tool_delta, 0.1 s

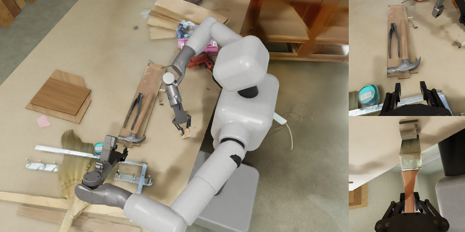R 51 1088 617, 31 63 -71, 93 -7 35, 18. L -236 1051 507, 23 53 81, 96 2 -28, 39. Camera 1210, 0 84 54, 100 0 0

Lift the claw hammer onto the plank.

R521496477502505501482 L500500500500500500501
